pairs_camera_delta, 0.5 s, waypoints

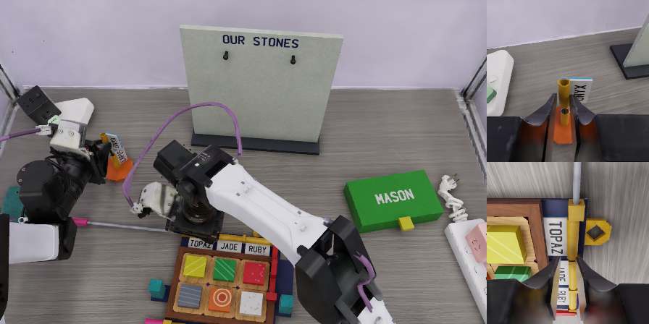R -70 146 890, -22 52 82, 12 -82 55, 17. L -287 -36 902, 25 -78 58, 97 20 -14, 12. Camera 861, 1 -54 -84

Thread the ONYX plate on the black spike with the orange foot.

R: position x=-1 y=-21 z=-22 rotation rx=+1.8 ry=-2.6 rz=+1.1 grip=+1 | L: position x=-1 y=+9 z=+17 rotation rx=+0.6 ry=+0.1 rz=+0.2 grip=-12
